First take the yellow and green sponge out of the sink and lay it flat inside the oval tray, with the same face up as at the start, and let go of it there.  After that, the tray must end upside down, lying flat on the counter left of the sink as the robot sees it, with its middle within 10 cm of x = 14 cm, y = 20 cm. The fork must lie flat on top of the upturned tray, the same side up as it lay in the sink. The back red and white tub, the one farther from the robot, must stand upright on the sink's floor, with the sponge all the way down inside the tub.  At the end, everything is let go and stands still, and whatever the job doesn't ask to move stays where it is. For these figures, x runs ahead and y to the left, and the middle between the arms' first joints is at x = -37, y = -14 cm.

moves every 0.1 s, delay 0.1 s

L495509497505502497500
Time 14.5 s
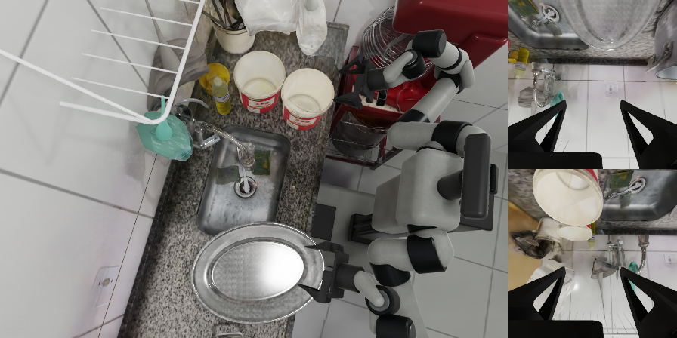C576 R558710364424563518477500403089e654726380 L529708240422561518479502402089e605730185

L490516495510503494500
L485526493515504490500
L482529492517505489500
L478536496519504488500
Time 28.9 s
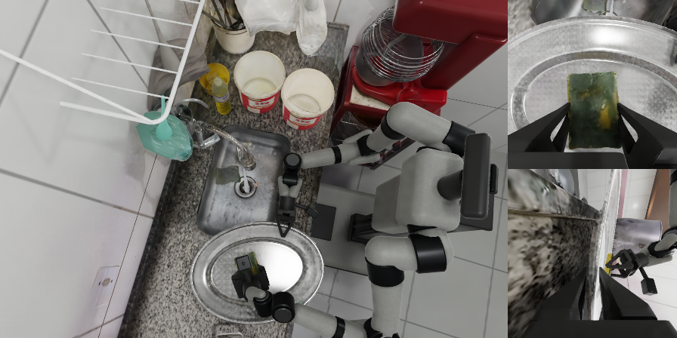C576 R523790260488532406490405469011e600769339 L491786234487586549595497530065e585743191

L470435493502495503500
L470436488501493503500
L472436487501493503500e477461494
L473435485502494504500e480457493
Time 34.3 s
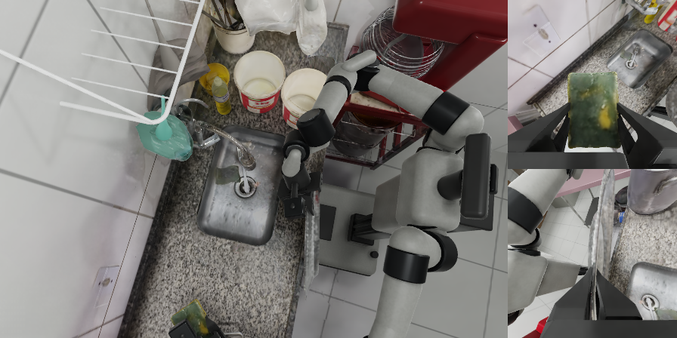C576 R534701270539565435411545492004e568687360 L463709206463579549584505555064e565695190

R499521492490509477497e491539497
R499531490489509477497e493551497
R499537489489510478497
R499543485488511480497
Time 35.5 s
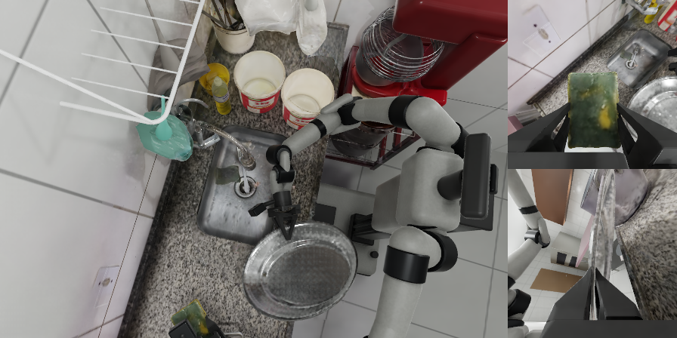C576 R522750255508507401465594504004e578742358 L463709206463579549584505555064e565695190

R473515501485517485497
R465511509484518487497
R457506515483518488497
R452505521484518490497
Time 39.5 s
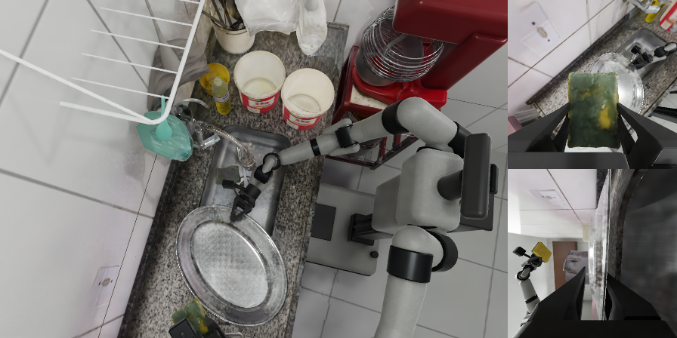C576 R477785274443496418499600496026e578753342 L462711207462579548583506555064e567692190

R505529500510499494506 L499554519499498495500
R505527501510499495500e500502497 L502565521499497493500
R505525501509499496500 L504566522498497494500
R505519500506499497512 L506564524498497495500
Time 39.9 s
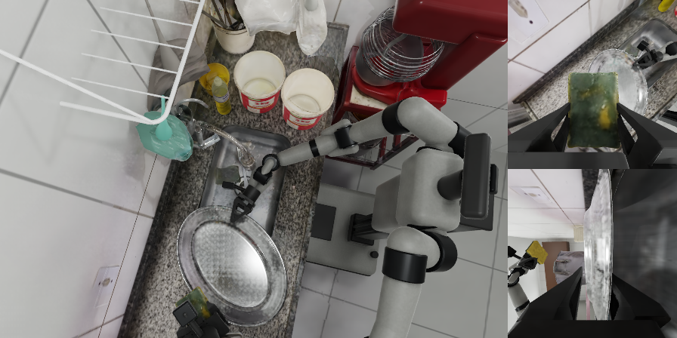C576 R477791273444505417504600504034e577753341 L461729212463582544581505559064e566698190

R505516501505500497512 L508564523499497495500
R505515502504500497526 L510566522499497495500e499536502
R505516503504500497520 L511566522499497495500e500539503
R504514502504500498511 L512564520499497496500
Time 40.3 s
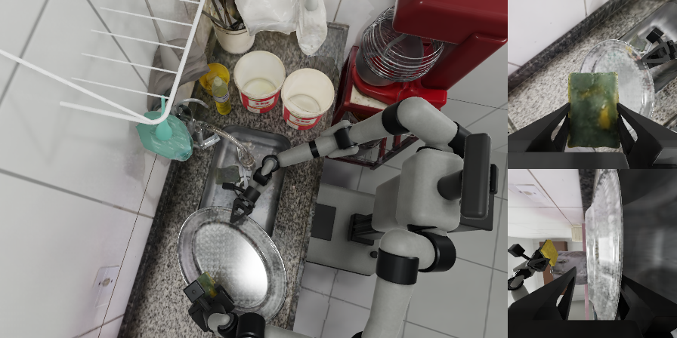C576 R477792272444507417505600506058e576753341 L463752220465585540578503563064e566708190

R504515503504500498500 L512560517499497497500
R507512511503500498500 L511553514500498497500
R509508520 L511548512501498497500
R512507530 L508535508
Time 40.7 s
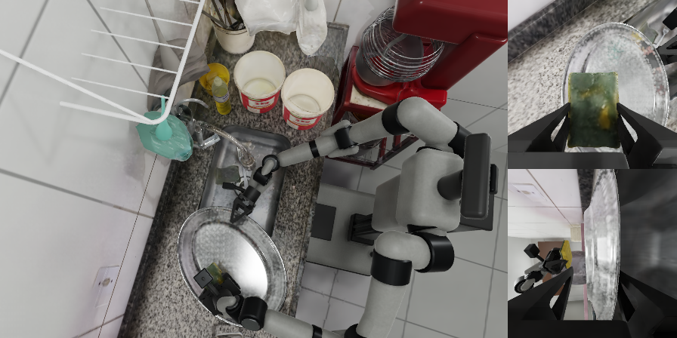C576 R478792274444509417505600507064e577753342 L466772225466586537575502566064e566720191

R513508535 L507526505501499498500
R511507533 L504514504
R510506528 L502506504
R506503515 L501504502
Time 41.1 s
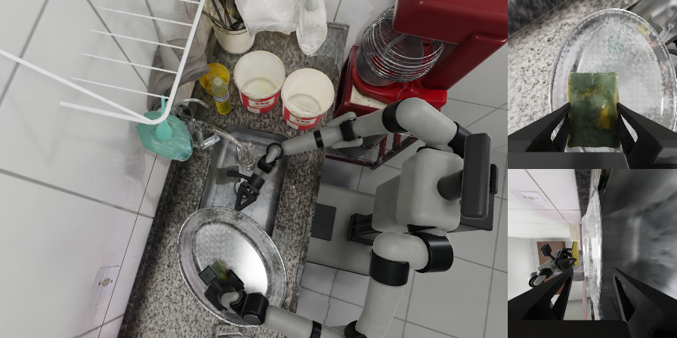C576 R482794286444510418506599509064e582754349 L468780227467587537574500567064e567725192

R503503506 L501504502
R502502501 L501504502
R502502500 L502504503
R501501500 L501502502
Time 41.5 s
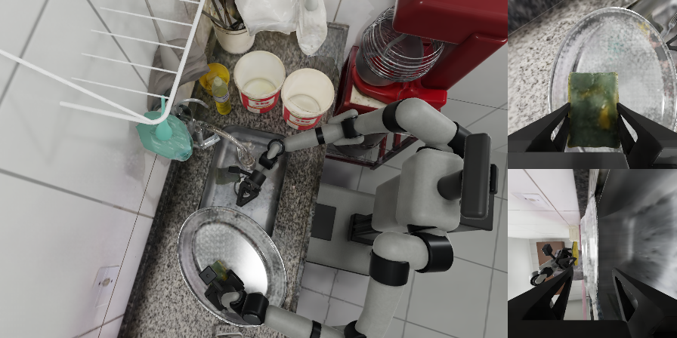C576 R483794288444511418506599509064e583754351 L469781227467587537574499567064e567725192

hold
R501501500
hold
R503501499505500503500 L499505503
R506501497511500506500 L498510505
R510501498518499510500 L499514506
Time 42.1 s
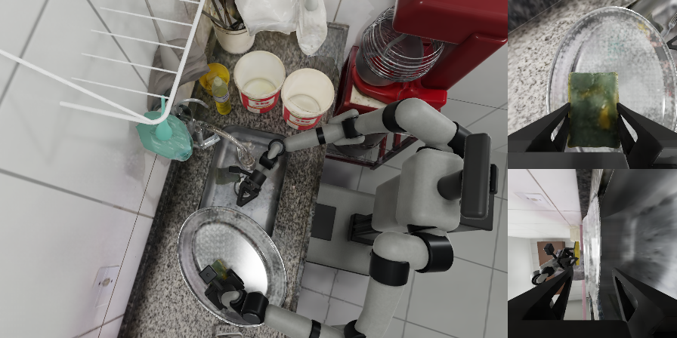C576 R483792288443512419501599514064e585755352 L468783228468587537574499567064e567726193

R516503497521499511500 L499514504
R520501499522499512500 L498511502
R524499499523498512500 L500510500
R529496499523496512500 L500505500499500500514
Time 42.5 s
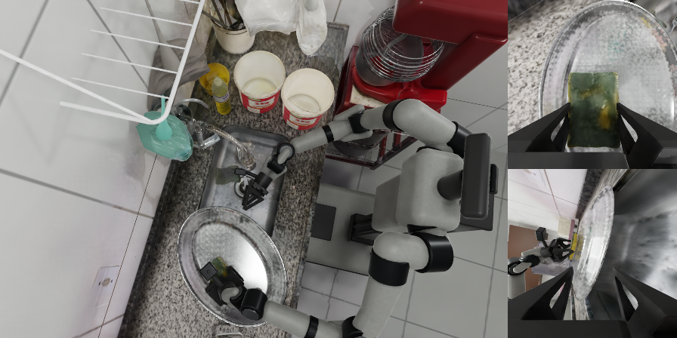C576 R490791286442525423484590541064e592755358 L468787230468587538575499567064e566728194

R531492499523495513500 L500502499
R533489501523493513500 L501502499500499500522
R535488503522492512500 L500501498500499500514
R534486509522490510500e513482525 L501501499500500500508
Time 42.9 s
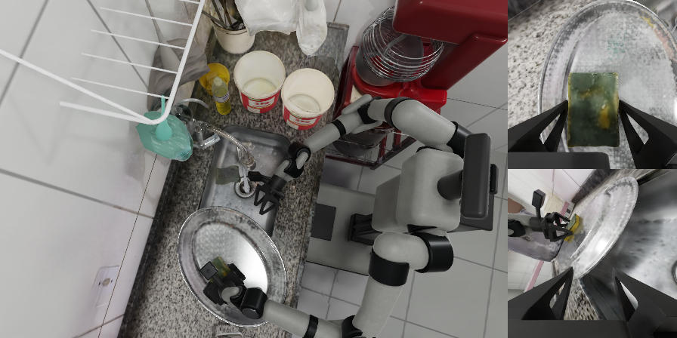C576 R502787284444536426467573560064e598752366 L468788229467587537574500567085e566728195

R531482513522489510500e509476526
R528481521523487507495 L501491502
R524481529523487505495 L500481505
R517480542523487503493 L500472518500503502500
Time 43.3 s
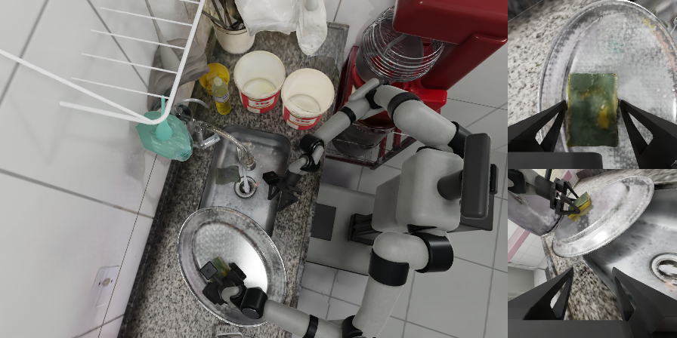C576 R515780289452551429449550570061e602742376 L468787230467587538574499567089e566728195

R515479548523487501500 L498468526499506503500
R511478555523488499495 L500474542499509504500
R506474558521489498500 L502483552499510504500
R499472562521492496495 L505495562501511503490
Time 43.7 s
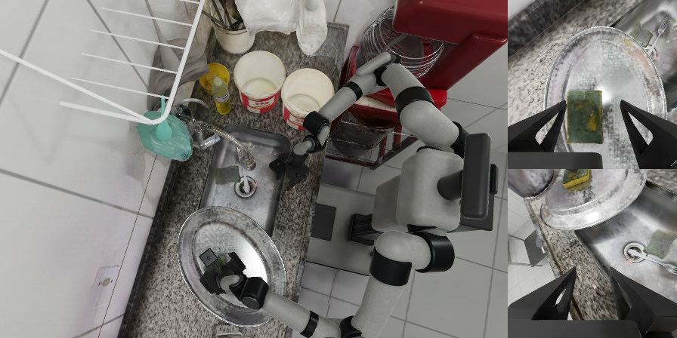C576 R523772310468574442435527571053e601719386 L468775245467586540581504559089e563726197

R495472563521494495500 L505502563501510503490
R488471562520497494495 L505506562501510504481
R483472564520499494500 L506507564501510504488
R480470561519501493500 L507511562501510504481e490521528
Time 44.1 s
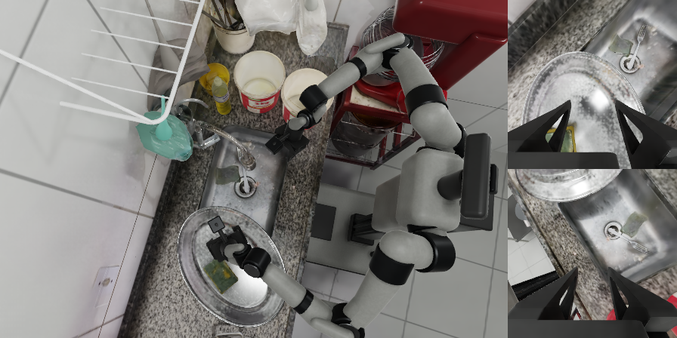C576 R521762335481591463432515572047e600702388 L471780269470585544588506547066e558731205

R479469557518502493500 L507515561501509504488e491522530
R480471555518504491500 L510522558502509503481
R483473555518506490500 L513527558502509502489
R483476552519508490500 L512529554501508502484
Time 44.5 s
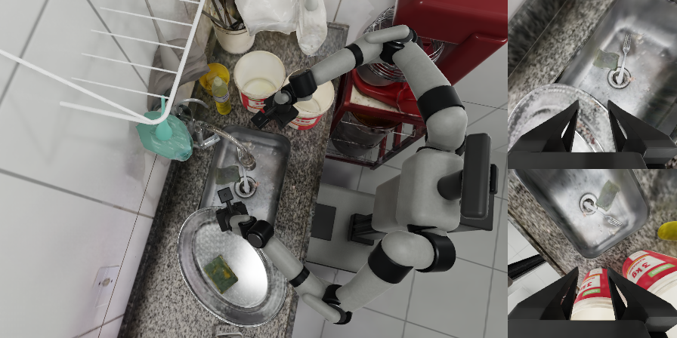C576 R515753359494599486439507579047e593688382 L475788292472583549593510535040e555739216

R484479548519509490500 L512532552501507502491
R488490539517508489500 L514536549501507502494
R491497532516508489500 L514538547501507503500
R494502522513506491500 L517542544500507501500
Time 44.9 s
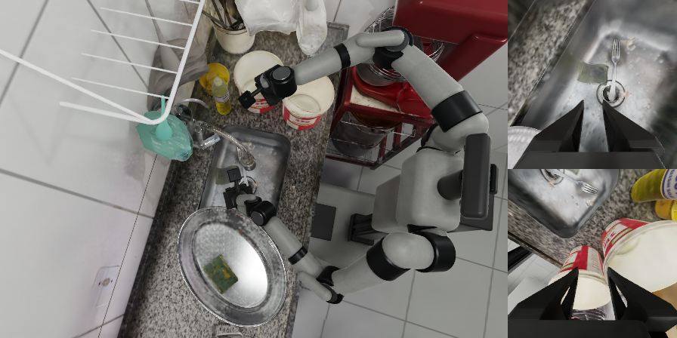C576 R512749377510599510451497587047e584678371 L479802311474581552596514526030e554745228

R495504514511504493500 L518542542500506501500
R497503506506502496500 L515535537501505501500
R496498501 L515530533501504501500
R498496501 L511523523500503501500
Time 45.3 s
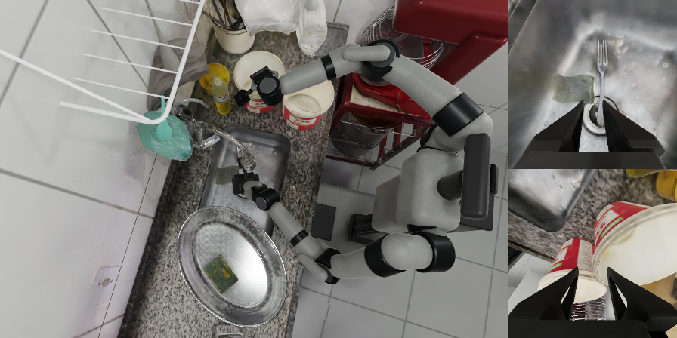C576 R511752380518597517454493588047e577678364 L485815324477581553597515520030e555750239

R499497503 L509516517
R499497503e500494495 L504507509
R499497503e500494495 L502503504
R498497501
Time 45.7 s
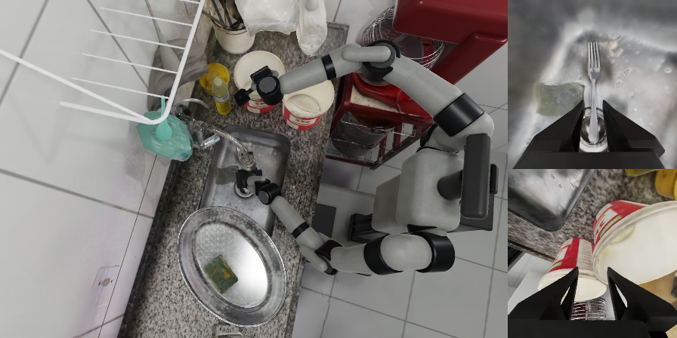C576 R512751381519597517455493589047e577677363 L487821329478581554597515518030e556751244

R498499500
hold
hold
hold
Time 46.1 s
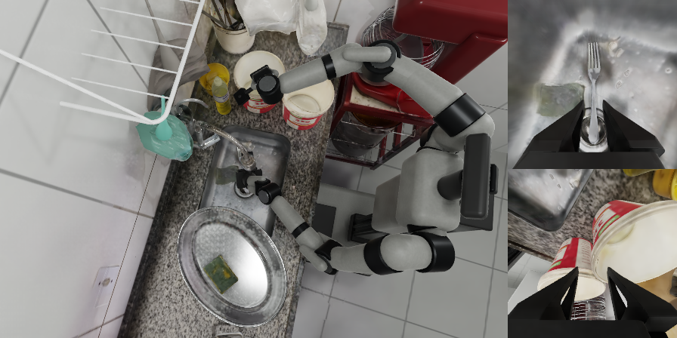C576 R511751381518597518454492588047e577677363 L487821329478581554597515518030e556751244

hold
hold
hold
hold
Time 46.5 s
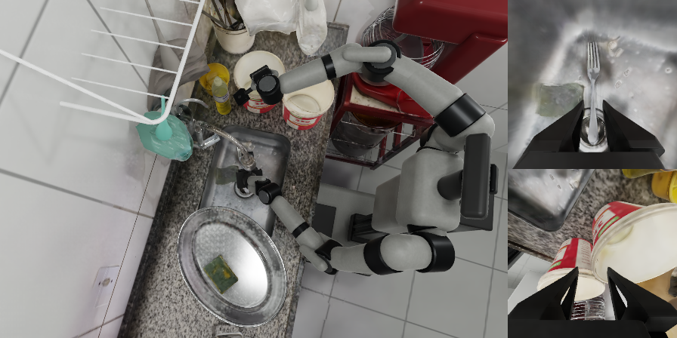C576 R511751381518597518454492588047e577677363 L487821329478581554597515518030e556752245

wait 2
R500503500 L499501502
R500505501 L498503504
R501506501 L497502504
R501507501 L497501505501501500500
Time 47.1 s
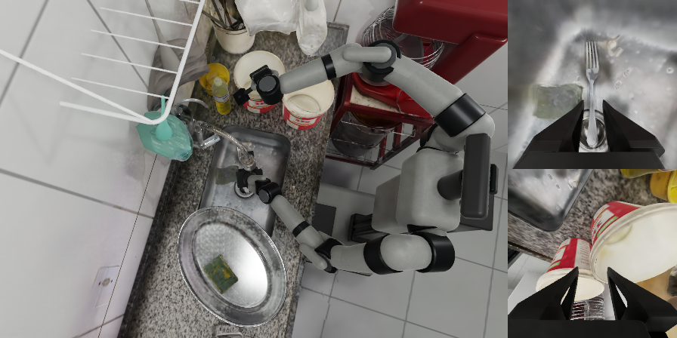C576 R511751381517597519453491588047e577677363 L488822330478581554597515517030e556752246

R502509501 L496501505
R502508501 L495501503
R501506500 L495501504
R501506501e500499499 L496501505
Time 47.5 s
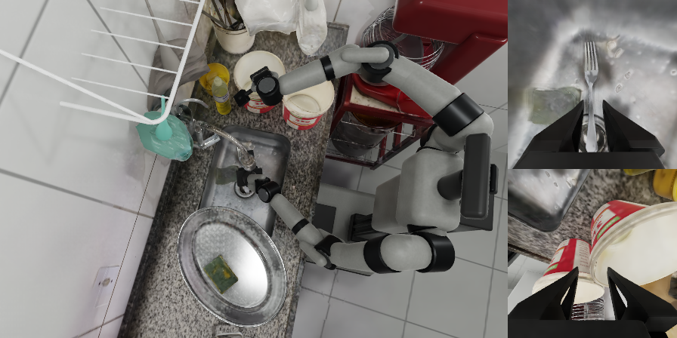C576 R511754382518596520453490588047e577678363 L487825332478581554597515516030e556752249

R502507501e500498498 L496500505
R502506503 L495499505
R500505501 L494499505
R500506500 L495500504
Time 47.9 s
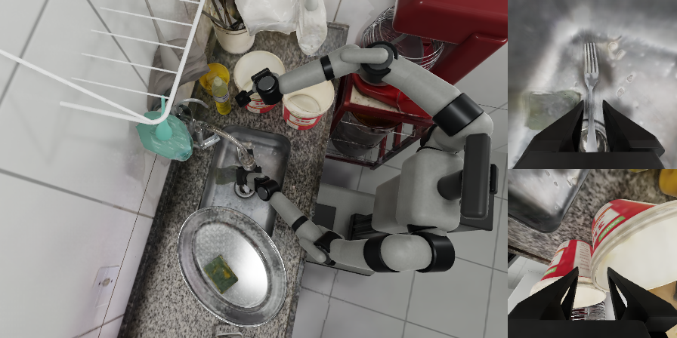C576 R512757382518597519454491588047e577679363 L487826333478581554597515516030e556751251

R501507500 L496500504
R502508501 L496501504
R501507501 L496501503
R500507500 L496501502
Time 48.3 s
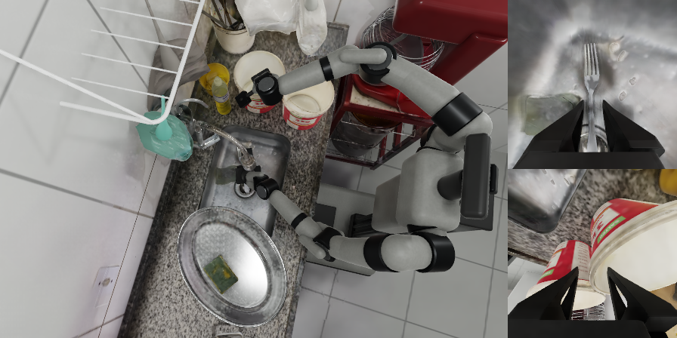C576 R512759383518596520453490588047e576680363 L486828335478581554598515516030e555751254

R501507500e499499497 L497501501
R501507500e499498497 L498502499
R502503503 L498504499
R500500500 L500500500
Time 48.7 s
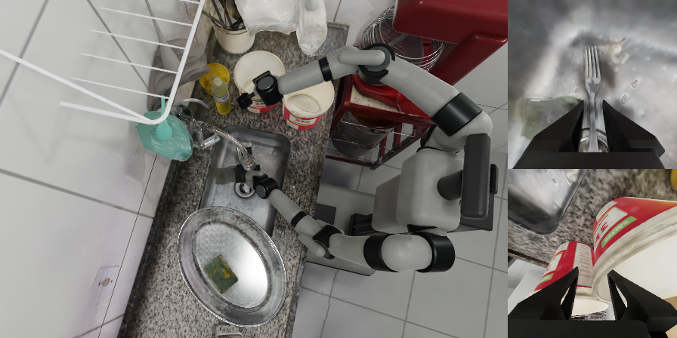C576 R513762383519597518454492588047e576680363 L485828336478581555597516516030e555750256

L500500500500500500500
hold
hold
R501505502500500500485 L499499498500500500492
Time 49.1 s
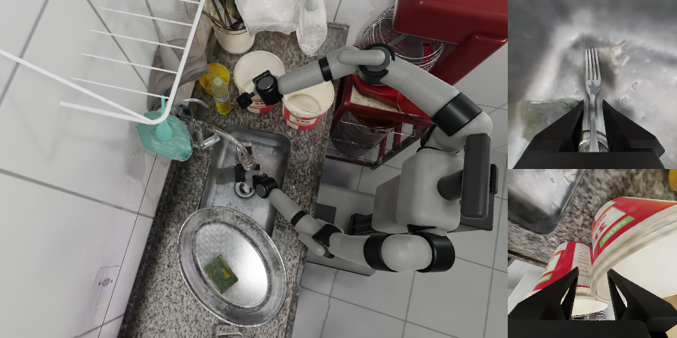C576 R513762383518597519454492588047e576681363 L485828337478580555598516516030e555750256

R502511502500500500485 L499498498500500500492
R501508501500500500461 L499498499500500500474
R503506501499501499470 L499498500500500500479
R502501501499501500483 L500499499500500500492
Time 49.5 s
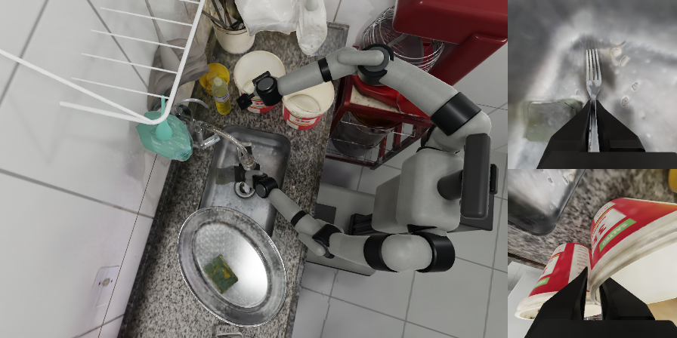C576 R513764384518596520453491588014e576682364 L485827337478580555597516516009e555750256

R501500500499500500490 L500499499500500500493
R501500501499501500490 L500499500500500500493
R500500500500501500490 L500499500500500499493
R499496500 L500491498
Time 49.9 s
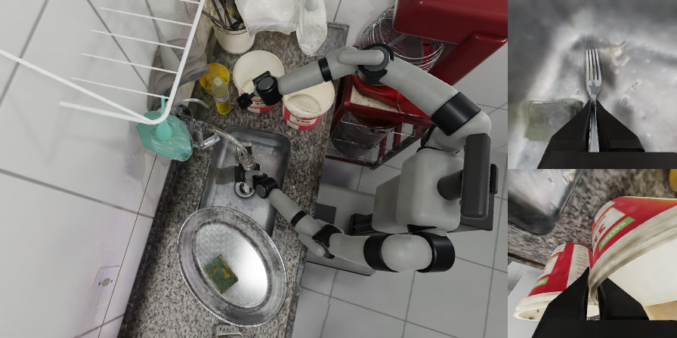C576 R513764384518597519453491588010e576682364 L485827337478580556597516516008e555750255

R499492500 L500484495
R499491500 L501483494
R499493501 L499491494
R498493502 L499494494
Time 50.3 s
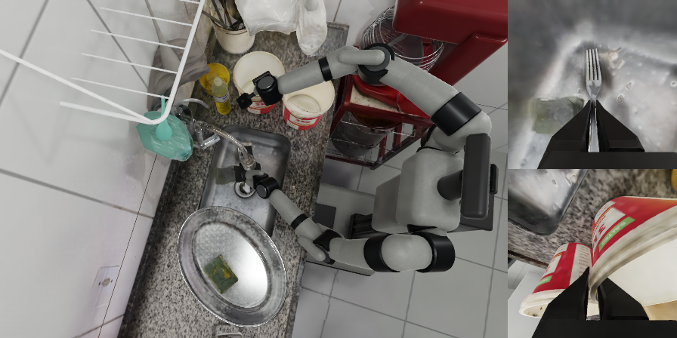C576 R513762383518597517454493589010e576681363 L485822336478580556597516516008e555751251

R499494502e498493492 L500493495
R498494502e498492491 L500490496
R497493501 L499491497
R496494501 L499492497
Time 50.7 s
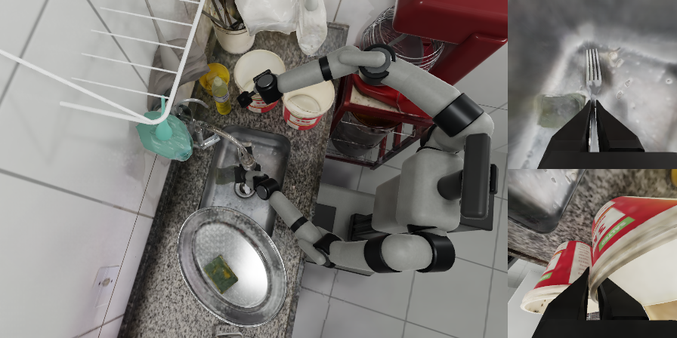C576 R513761383519597517455493589010e576679362 L486819334478580556597515516008e555750249

R497494501 L500493497
R498495501 L500493497
R499495501 L500495498
R499497501 L500497499
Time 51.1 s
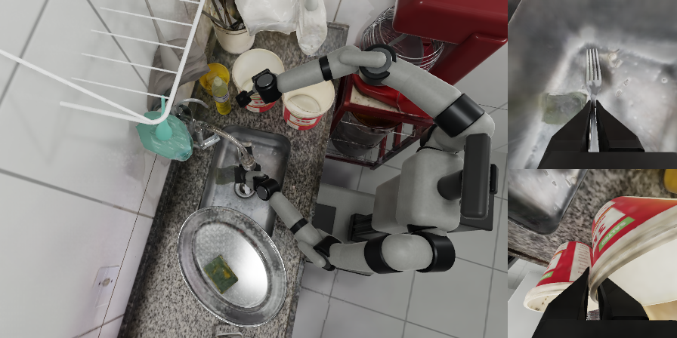C576 R512760383518597517455493589010e576678361 L486817333478580556597515516008e555750247

R499498502
R499498502
R500498502
R500498501
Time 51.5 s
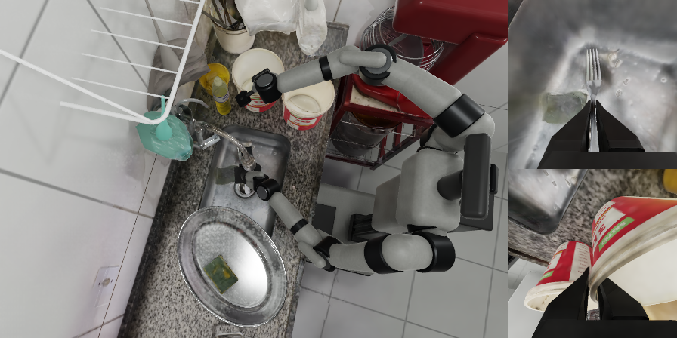C576 R512759383518597518455492589010e576678361 L486817333478580556598515516008e555750247

hold
hold
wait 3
R499490503500498500490 L499489490500496499493
R499480504501496500490 L497479479500492497493
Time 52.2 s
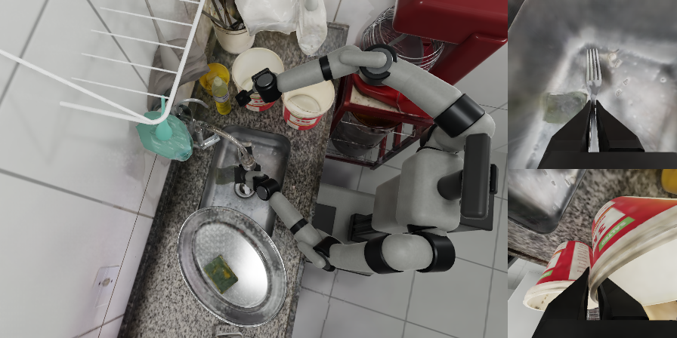C576 R512758384519597518454492588010e576676360 L486815332479581555598514517008e554750244

R498467504501494502490 L494468468500488495493
R499460503502493502490 L492465459498486494493
R503458499501492502490 L491460454498485495493
R505458495500491501490 L491460453498485495493
